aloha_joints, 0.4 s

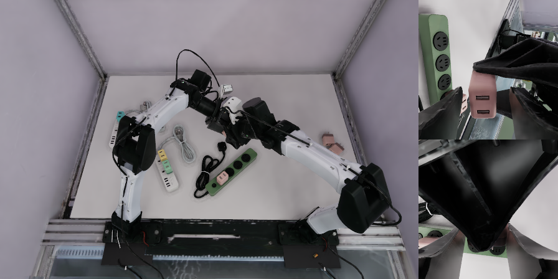R joints 37 84 64 -23 -10 -8, 307 -47 173, 49 58 -65, 76 -65 1, 41. L joints -28 125 108 -52 60 -12, 323 -36 178, -25 -85 -46, -34 -37 87, 49. Camera -152 10 945, 49 3 -87, 1 -100 -3
[-0.493, 2.173, 1.888, -0.914, 1.053, -0.216, 0.59, 0.640, 1.461, 1.119, -0.397, -0.170, -0.146, 0.49]

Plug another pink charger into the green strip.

[-0.493, 2.183, 1.884, -0.915, 1.057, -0.217, 0.58, 0.640, 1.461, 1.119, -0.401, -0.170, -0.146, 0.00]
